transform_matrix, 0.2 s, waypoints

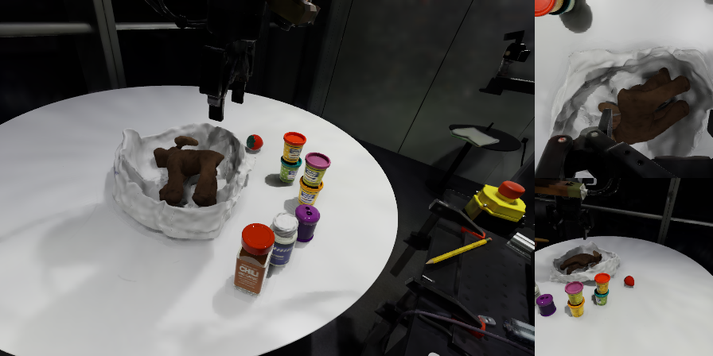R 575 180 191, 1 2 -100, -40 91 1, 84. Camera 278 477 366, 45 -68 -58, -77 -63 14
matrix: -0.915 -0.404 0.010 0.575 -0.404 0.915 0.018 0.180 -0.016 0.012 -1.000 0.191; gripper: 0.084

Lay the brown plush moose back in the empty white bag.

matrix: -0.912 -0.410 -0.003 0.564 -0.410 0.912 -0.001 0.173 0.003 0.000 -1.000 0.195
